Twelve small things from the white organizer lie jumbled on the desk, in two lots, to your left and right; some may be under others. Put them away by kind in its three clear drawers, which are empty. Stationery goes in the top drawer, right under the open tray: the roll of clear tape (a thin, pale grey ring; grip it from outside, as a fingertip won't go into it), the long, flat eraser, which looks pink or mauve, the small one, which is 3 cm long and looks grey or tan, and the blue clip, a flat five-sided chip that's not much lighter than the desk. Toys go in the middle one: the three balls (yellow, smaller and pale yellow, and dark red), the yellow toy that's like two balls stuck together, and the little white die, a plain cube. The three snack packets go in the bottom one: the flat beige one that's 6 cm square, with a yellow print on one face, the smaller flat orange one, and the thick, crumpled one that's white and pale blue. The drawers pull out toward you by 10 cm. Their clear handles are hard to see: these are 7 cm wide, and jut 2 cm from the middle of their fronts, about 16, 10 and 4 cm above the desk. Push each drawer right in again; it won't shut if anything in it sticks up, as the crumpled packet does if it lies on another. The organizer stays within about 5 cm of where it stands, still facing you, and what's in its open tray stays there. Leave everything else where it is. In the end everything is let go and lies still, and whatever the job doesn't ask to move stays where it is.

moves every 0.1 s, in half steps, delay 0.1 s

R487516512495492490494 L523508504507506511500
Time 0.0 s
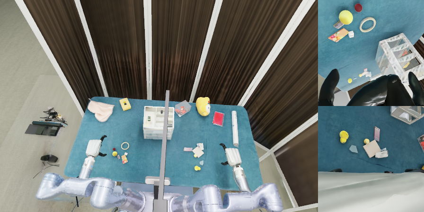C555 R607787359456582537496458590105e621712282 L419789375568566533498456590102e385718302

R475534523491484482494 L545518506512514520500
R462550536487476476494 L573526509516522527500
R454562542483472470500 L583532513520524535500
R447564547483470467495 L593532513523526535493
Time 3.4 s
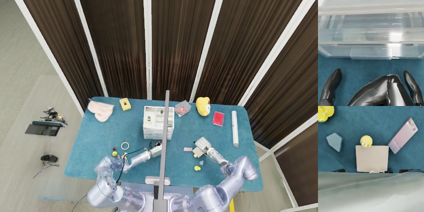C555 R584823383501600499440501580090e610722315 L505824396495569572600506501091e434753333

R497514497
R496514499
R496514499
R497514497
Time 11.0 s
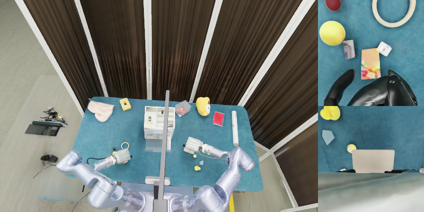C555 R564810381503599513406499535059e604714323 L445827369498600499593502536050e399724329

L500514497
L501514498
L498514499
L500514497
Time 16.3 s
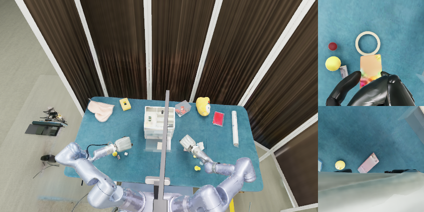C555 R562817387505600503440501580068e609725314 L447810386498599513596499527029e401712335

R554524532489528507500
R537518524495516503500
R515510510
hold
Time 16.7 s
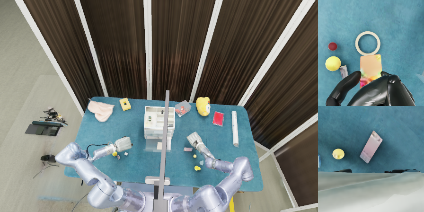C555 R570821392502600497452504588068e608726315 L447810386498599513596499527029e401712335

R494500500
hold
hold
hold
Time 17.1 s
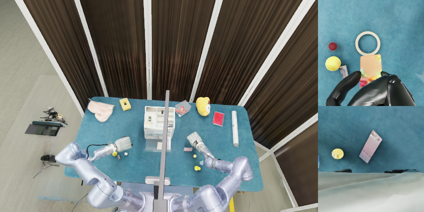C555 R570821392502600497453504588068e607726316 L447810386498599513596499527029e402713336

hold
R527496499499514502500 L536504507503504500500
R554492501497528500500 L571508515504510498500
R578494503497538497500 L608512518504516495500
R582500502496542499500 L624514521505518497500
R561524499497530500500 L639510513505518494500
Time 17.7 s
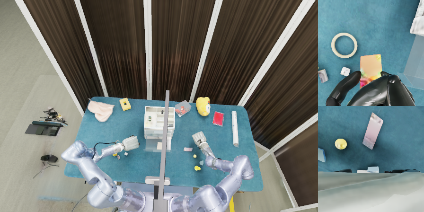C555 R583820392501600494475506597068e607726317 L467812390501598517598496517029e409717341

R538542501498518499500 L637508506507518495500
R514552496498508499500 L635508501507518495500
R505548497 L636506500505518494500
R503534497 L625508501504514495500
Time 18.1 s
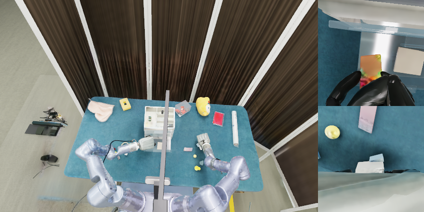C555 R588828393501600494483506598068e605730317 L492813391507597521600492505029e419724346

R501524496 L615512500503510497500
R500512497500500500473 L580526505
R501508496497500500473 L553538506
R501506496497500500470 L522548508
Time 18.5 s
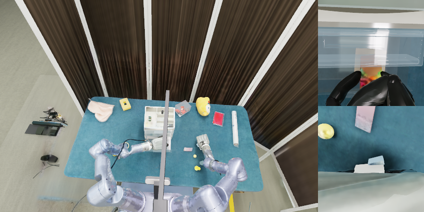C555 R588831393501600494483506598044e604734317 L512816392511597523599489499029e432732348

R501504496497500500479 L510552506
R501502496500500500489 L500542506
R501502496500500500489 L502528501
R501502496500500500489 L499516502502502501518
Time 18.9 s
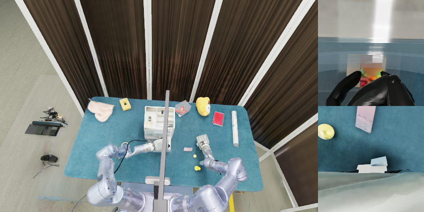C555 R588832393501600494483506598031e604733317 L514825394510597522599489499029e439740345

L499508502502502501518
R500484497 L498502499500500500509
R501464498 L500498497500500500505
R502440504501496498490 L498484496
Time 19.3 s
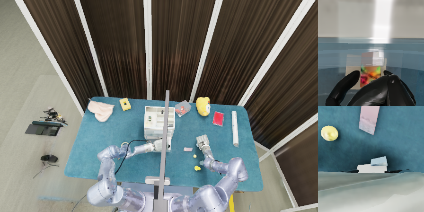C555 R587830392501600493483507598031e605732316 L514826393511597523599490498036e440740345

R500426506504490498490 L494470498
R488438498507474498490 L486454491
R479454490508462496490 L480444486
R473470482507450495490 L449452483496494502500
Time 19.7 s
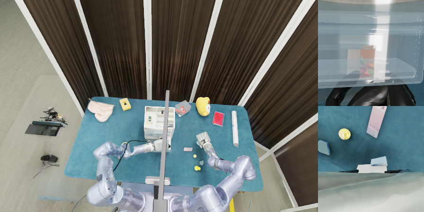C555 R585819391502600495470505595031e610722314 L514818391511597523599490497037e434734347

R469476484510444495490 L423464482495490503500
R475480484511442491490 L393484491492484504500
R471480481513440490490 L377494493490480502500
R467478480515434489490 L365500496490476505500
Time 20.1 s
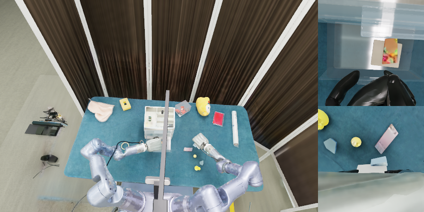C555 R577815387501600501439500579031e613720309 L498812388508598520599490505037e421725346

R463480482513436490490 L368502495488476505500
R460480485511444493490 L365506499488476505500
R459482484510448495490 L365510499490476505500
R459486489507464498490 L368520498489476504500
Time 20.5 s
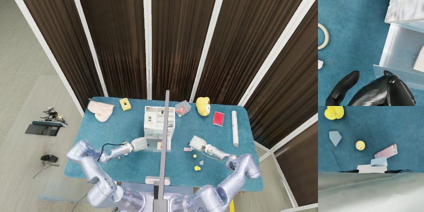C555 R570811382504599510410500543031e610716316 L469812387503599512597494525037e408718340

R463492495506478500490 L368526498488476505500
R476496498502490501490 L368528498489476507500
R490496499 L369528500490476505500
L379528497490480505500
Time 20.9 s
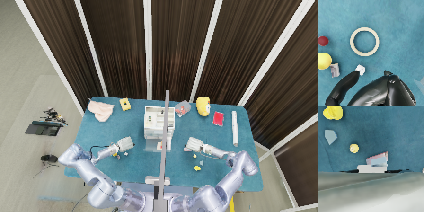C555 R565810381504599512406499535031e608716319 L446817387500600504592499539037e402717335

L389526498492484506500
L419518497496490505500
L444514495497494503500
L474508496
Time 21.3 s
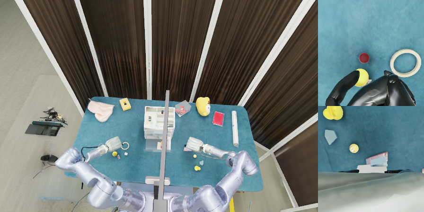C555 R565810381503599512406499535031e608715319 L427821387497600499587503549037e399719331

L490504497
L498502496
L498502496
L497504497
L497504497
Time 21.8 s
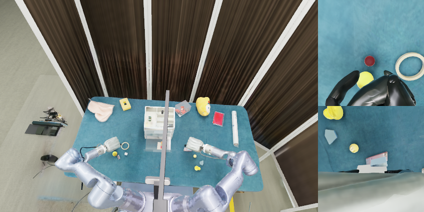C555 R565810381503599512406499535031e608715319 L425822387497600499587503549037e399720331

L497502497
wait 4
R469504508504496501490 L498518499500500500496
R439506516507494504490 L498538499
R401510521508490506490 L504548495
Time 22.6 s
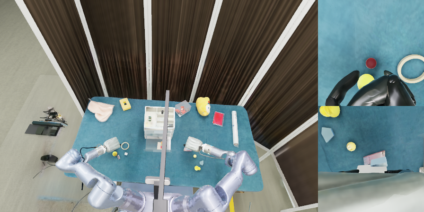C555 R559810383502599516405497532031e606718321 L424825387496600499587504549037e400723330

R387510525510490506490 L505546497
R375508520510488506490 L504534498
R375508515510488506490 L504524498
R373506511512488508490 L504512501501500498486
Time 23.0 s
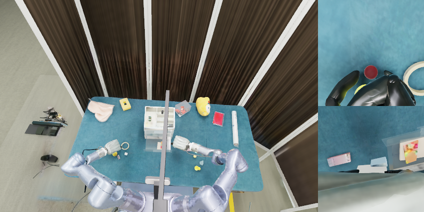C555 R535811388497597524403491523031e599725326 L424833387497600498587504549037e402731329

R374506506509490508490 L504506498501500498486
R381508507508492506490 L504502498500500500482
R386508508509492505490 L503498500500500500487
R406516509506494502490 L500498503500500500495
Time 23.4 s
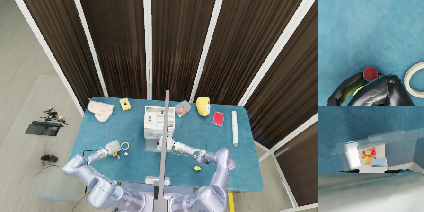C555 R513812390491595531402486516031e590733329 L425833386497600499587503549017e403733329

R423522508 L500498506500500500495
R453536510 L503484503500500500495
R472544508 L503470500500500500504
R489548507 L500448503501502498500
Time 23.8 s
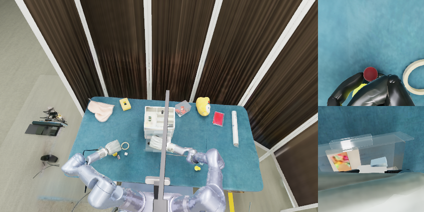C555 R500817392490594532402484515031e579740331 L425831386497600498587503549017e402730329

R493546502 L502432504
R496538499 L520418504504508501500
R497528497 L534410503509512502500
R495516496500498500520 L553406503513518500500
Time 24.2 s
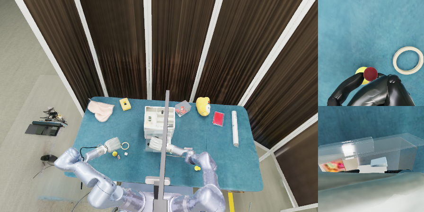C555 R500825394490594532402485515031e571747330 L429815386497600502590502544017e399714331

R497508497500498500520 L562404500513522500500
R498502496500498500511 L568414500513520500500
R500500494500500500505 L562426500512518502500
R499488492 L548452499506512500500
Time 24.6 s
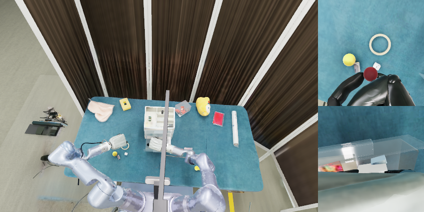C555 R499826393489594532402484514040e570747330 L441800386497599511595499532017e399702333

R504476493 L536470501504508501500
R506460487503502497510 L518490500
R508452478505502497510 L506496502
R511456462514502493527
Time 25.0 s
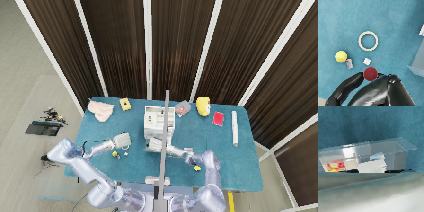C555 R498819390490593534402485513044e578743330 L447794386497599513596499527017e400697333

R516466453523502485525
R517484436527502481534
R520492433534504479527
R519516437532504480515
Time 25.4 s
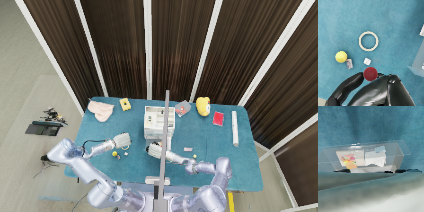C555 R501812380502583556401496509082e591746319 L447794386497599513596499527017e400697333

R517530449534504482506
R519546469532502480500
R515556482528500482500e470532477
R513544498523500488500e470518501
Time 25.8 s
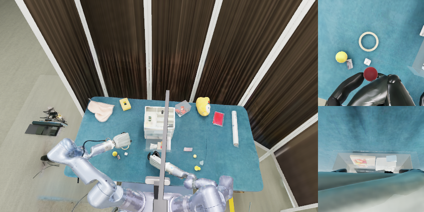C555 R505818372514565575401508511089e592759301 L447794386497599513596499527017e400697333

R503532503514500493500
R496512502507500498500
R494506498
R495502496
